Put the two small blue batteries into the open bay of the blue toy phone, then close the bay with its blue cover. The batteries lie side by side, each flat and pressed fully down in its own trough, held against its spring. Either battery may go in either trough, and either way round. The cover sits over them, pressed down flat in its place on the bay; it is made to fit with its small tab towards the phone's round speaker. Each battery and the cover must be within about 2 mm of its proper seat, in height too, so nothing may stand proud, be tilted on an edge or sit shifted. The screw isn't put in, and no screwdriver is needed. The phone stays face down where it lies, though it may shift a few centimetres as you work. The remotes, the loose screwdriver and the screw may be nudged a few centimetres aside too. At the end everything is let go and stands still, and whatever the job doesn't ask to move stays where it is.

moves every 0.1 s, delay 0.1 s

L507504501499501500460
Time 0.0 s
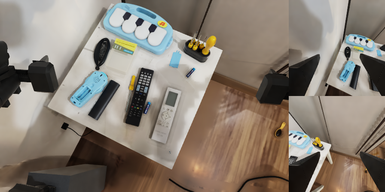C575 R584617297508563577599500489086 L433615306504559581600500495086

L514509502499501501460
L532518505497504502460
L544525507496506503474
L554531509493508503500
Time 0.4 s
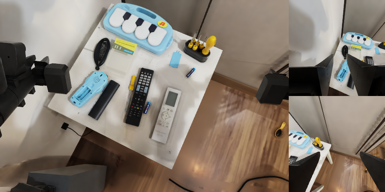C575 R584617297508563577599500489086 L445621307507562578599502489026

L557532509493509503500
L559532509492512504500
L559532509492513504500
L558532510492514503500
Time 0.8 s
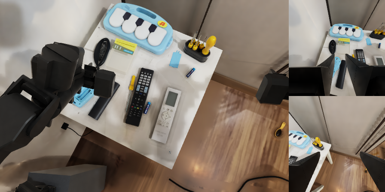C575 R584617297508563577599500489086 L465633310514570570597506476022

L558533510492515503500
L558534510493515503500
L558534509493515502500
L558534509494515501500
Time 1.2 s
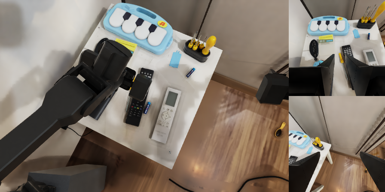C575 R584617297508563577599500489086 L491649313524579557589506454022

L558534509494515501500
L558535509495513501500
L557535509496512500500
L555535508497510500500
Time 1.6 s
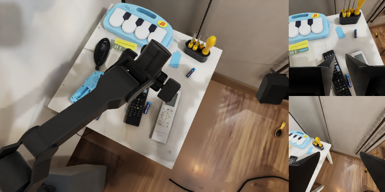C575 R584617297508563577599500489086 L514664315532583545578503438022

L553534508498508499500
L544529507499504499500
L536523506
L523514504
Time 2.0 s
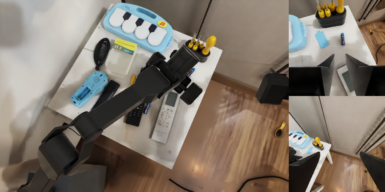C575 R584617297508563577599500489086 L531676317536584541573501432022

L514509502
L506503501
L503501501
hold
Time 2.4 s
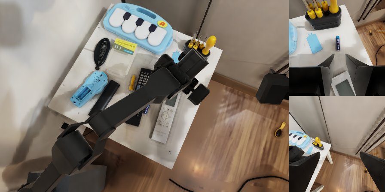C575 R584617297508563577599500489086 L536679318536584541573501432022

hold
hold
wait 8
L502506504
L505512509500499499500
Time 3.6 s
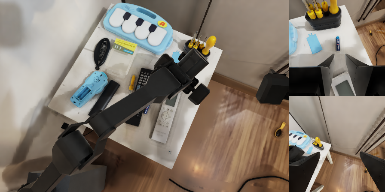C575 R584617297508563577599500489086 L536680318536584541574501432022

L508519513
L510524513
L508519509
L505511506
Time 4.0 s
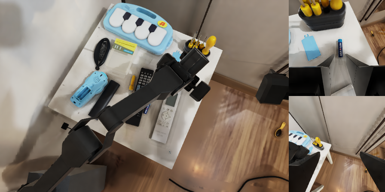C575 R584617297508563577599500490086 L539689323536584541575501433022

L502504503
hold
hold
hold
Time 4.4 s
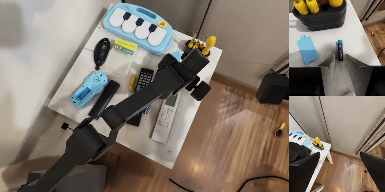C575 R584617297508563577599500490086 L540689324536583542575501433022

L500501500500500500477
L500500500500500500477
L500500500500500500490
L500500500500500500492
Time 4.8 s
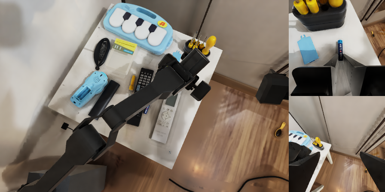C575 R584617297508563577599500490086 L540689324536583542575501433008

L499501500500500500492
L500500500500500500492
L498493499
L495485499
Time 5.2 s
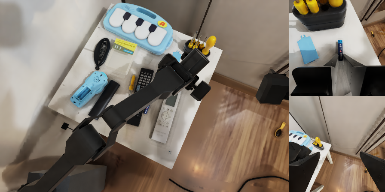C575 R584617297508563577599500490086 L540689323536584541575501433008

L477479494500500501492
L460475490501500502492
L445482486501500505492
L440487484502501507492
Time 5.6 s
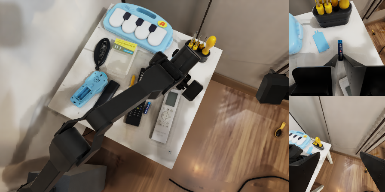C575 R584617297508563577599500490086 L529681321534584542575503433008

L436493484502501508492
L436496484502501509492
L435498484502500510492
L436500483503501510492
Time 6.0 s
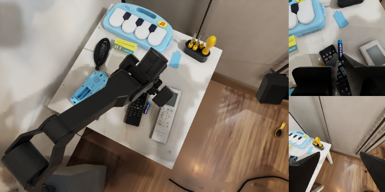C575 R584617297508563577599500490086 L500677315524587544572514433008

L436501484503501510492
L436502484502501510492
L436501484502501509492
L436501483502501508492
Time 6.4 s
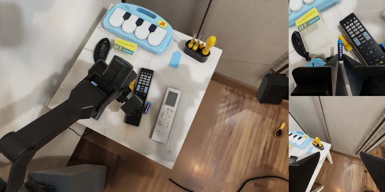C575 R584617297508563577599500490086 L477677310514587546569525432008

L439502484501500506492
L441502485501500505492
L451502488
L461503490
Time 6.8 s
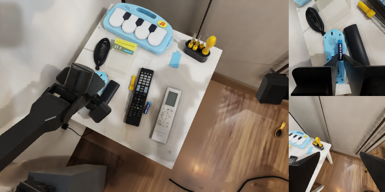C575 R584617297508563577599500490086 L450678304507587548566532432008

L476502493
L484502495
L493501498
L498501500
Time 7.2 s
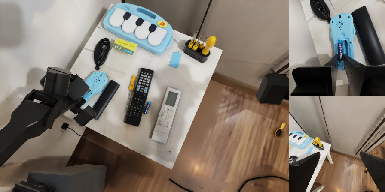C575 R584617297508563577599500490086 L443678302507587548566532432008

hold
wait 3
L500506499499500500508
L501512499498499500500
L501512500
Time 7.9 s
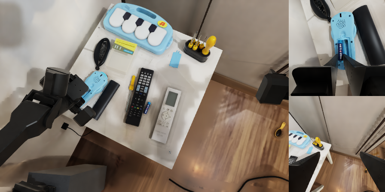C575 R584617297508563577599500490086 L443680303507588548566532432008

L501509501
L501504501
hold
hold
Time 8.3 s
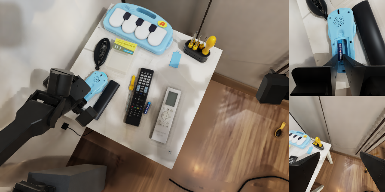C575 R584617297508563577599500490086 L443683303507588547567531432009

hold
L500500500500500500514
hold
L500497499492496503496
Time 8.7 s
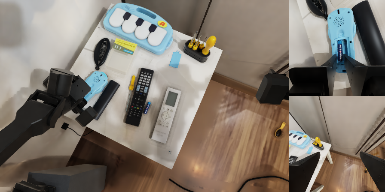C575 R584617297508563577599500490086 L443683303507588547567531432026

L500495497484492506495
L500495499476488510500
L500498501472486512496
L501498502483491507495
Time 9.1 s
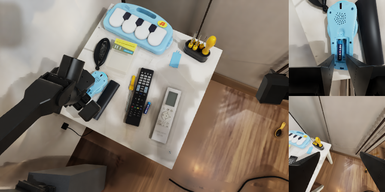C575 R584617297508563577599500490086 L444681302493597524572522434017

L500500500494497502500
L500501500500501500496
L500500500500501500495
hold
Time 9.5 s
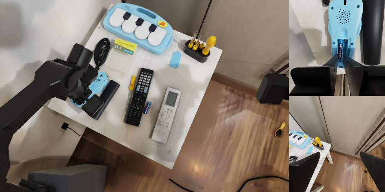C575 R584617297508563577599500490086 L444681303487598514575519436011

hold
hold
hold
hold
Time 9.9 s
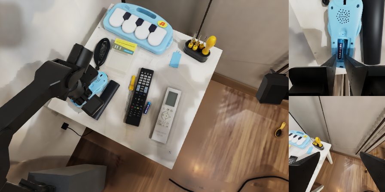C575 R584617297508563577599500490086 L444681302487598514574519436015

L499501500501500501485
L498503500501501501485
L499505500
L500506500
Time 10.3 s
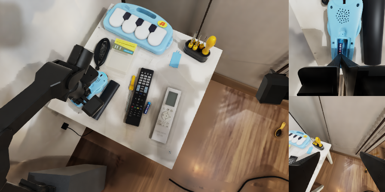C575 R584617297508563577599500490086 L443682302487598515574520435000

L500507500
L499509499
L499507500
L500505499
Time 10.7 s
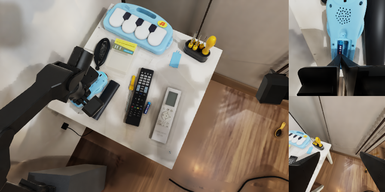C575 R584617297508563577599500490086 L443684303487598516573520435000

hold
L500502499
L500502499
L500502499
hold
L500502499
L500502499
hold
L500494500
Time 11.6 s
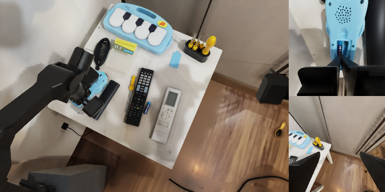C575 R584617297508563577599500490086 L443684303487598516573520435000

L500487500
L509484498
L517483496500498499500
L536488492499495498500
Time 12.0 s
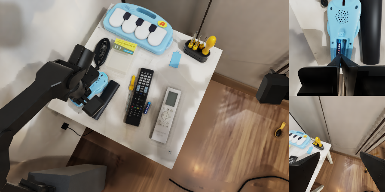C575 R584617297508563577599500490086 L447679302487598515574520435000

L549491489499492497500
L558496486497489496500
L559498487497487495500
L559501487496486496500
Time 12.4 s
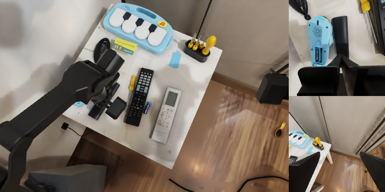C575 R584617297508563577599500490086 L468677296490599510583514446000

L560501486496487496500
L555503486497489496500
L552504489498491497500
L541506491498495499500
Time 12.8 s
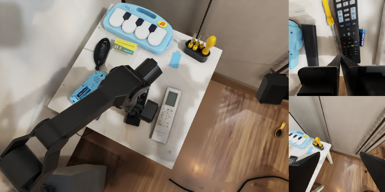C575 R584617297508563577599500490086 L490678290494600504591508459000

L534506493499498499500
L520507496
L513506498
L505504499
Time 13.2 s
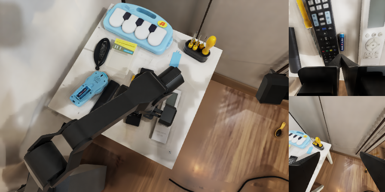C575 R584617297508563577599500490086 L499681287493600503592507461000

L502501499
L501500500
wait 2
L504501508501498500521
L509502516502496500521
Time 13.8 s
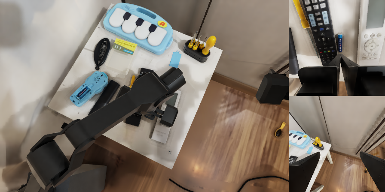C575 R584617297508563577599500490086 L501681288494600503592507461003

L511506519501497500517
L510509520
L506512512
L501513504
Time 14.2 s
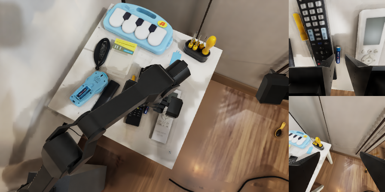C575 R584617297508563577599500490086 L504684294494600504593507465021

L493509501
L486504503
L489500503
L496500501
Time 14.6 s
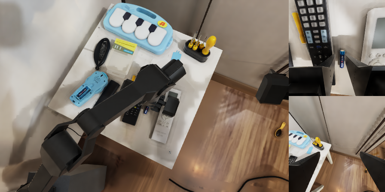C575 R584617297508563577599500490086 L501687296494600503593507465021

L505501498
L509502498
L507505499
L502509500
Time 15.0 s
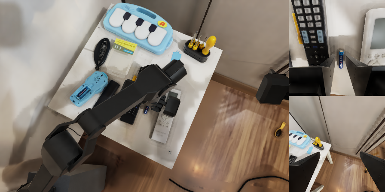C575 R584617297508563577599500490086 L503688295494600503593507464021

L499509501
L499506501
hold
hold
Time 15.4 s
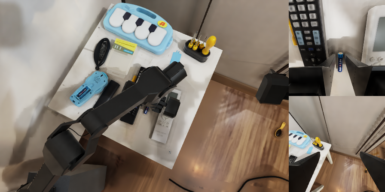C575 R584617297508563577599500490086 L503690295494600503593507464021

hold
hold
L500501500501500501479
L500500499500500500479
L500500500500500500491
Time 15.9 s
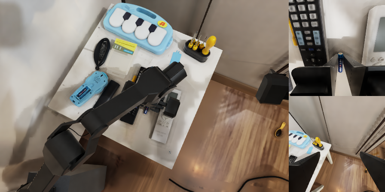C575 R584617297508563577599500490086 L503690295493600504593508464008

L500500500500500500492
L500500500500500500492
hold
L500493499
L500487500
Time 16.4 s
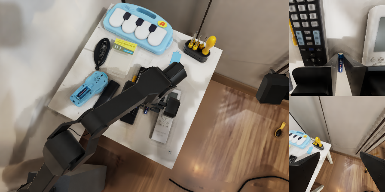C575 R584617297508563577599500490086 L503690295493600504593508464008

L494472502501501499492
L488461503502502498492
L474466505504506496492
L462476506505509494492
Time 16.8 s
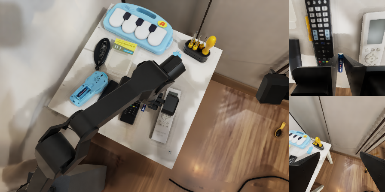C575 R584617297508563577599500490086 L498677296496600506592506461008

L448491507507512492492
L442497509510515490492
L440501509512516490492
L439502509512516491492
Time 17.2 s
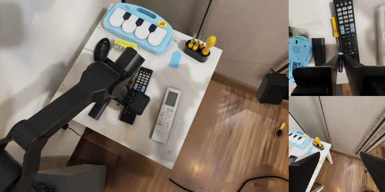C575 R584617297508563577599500490086 L479675300509598515585500447008

L443503508510514493492
L447505508509511495492
L459506506505506497492
L467507505502503499492
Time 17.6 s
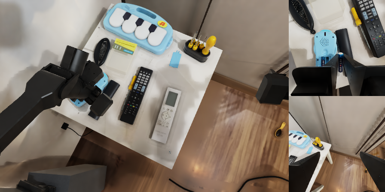C575 R584617297508563577599500490086 L455677304523594525574500432008

L480506503
L487505502
L495503501
hold
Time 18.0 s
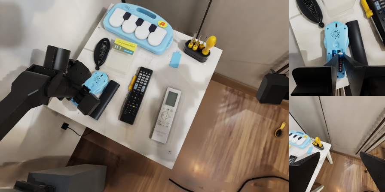C575 R584617297508563577599500490086 L449679305523594525573500432008

hold
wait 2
L500504502500501499508
L501510502499504499500
L500511501499503499500
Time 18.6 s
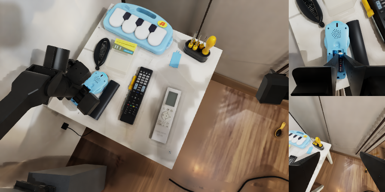C575 R584617297508563577599500490086 L450680306524594525572499431008

L499508498
L499504498
L499502499
hold
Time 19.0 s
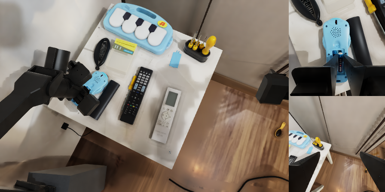C575 R584617297508563577599500490086 L449682306525594524571498429009

hold
L500500499499500500514
L500499499
L499497499494499505496
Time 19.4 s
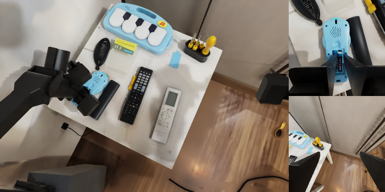C575 R584617297508563577599500490086 L449682305525594523571498429025

L499494500489499510495
L499496500483498516500
L499500499480498518500
L500500499488499511495
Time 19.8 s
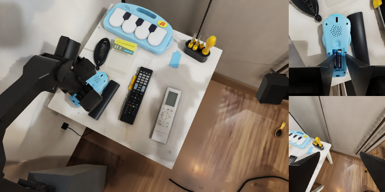C575 R584617297508563577599500490086 L449681305507600504572498431020

L500499500496500504495
L500500500499500500495
hold
hold
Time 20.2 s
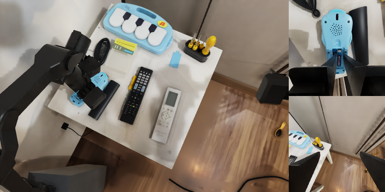C575 R584617297508563577599500490086 L449681305503600500573498432014

hold
L499502500500500501486
L498504499501500501486
L498506499
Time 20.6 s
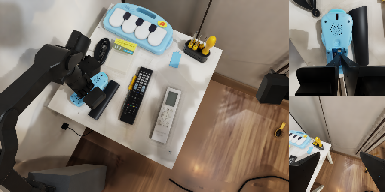C575 R584617297508563577599500490086 L449682305503600500573498431000

L500507499
L500507499
L499507499
L499505500
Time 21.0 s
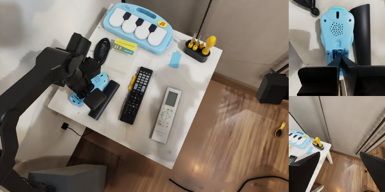C575 R584617297508563577599500490086 L449684305503600501573499431000

L500503500
L500502499
L500502500
L500502500
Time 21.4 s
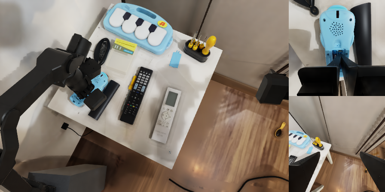C575 R584617297508563577599500490086 L449684305503600501573499431000

hold
L500502499
L500502499
L499502499
L500502500
L500495500
L500487500
L510484504502499500500
L521484508503498499500
L541488515509494497500
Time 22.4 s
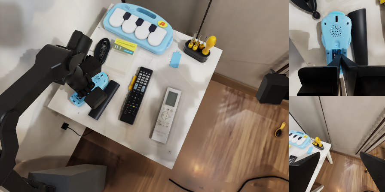C575 R584617297508563577599500490086 L453679306503600503573500432000

L555491519513491496500
L563495521518488494500
L563496522520486492500
L563498522521485490500
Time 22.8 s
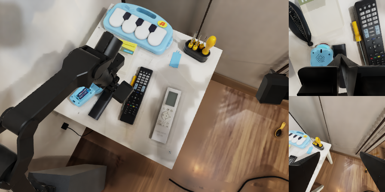C575 R584617297508563577599500490086 L474677312508597522581506442000

L563499523521485489500
L563501523520486488500
L563501523520487487500
L561503522517490489500
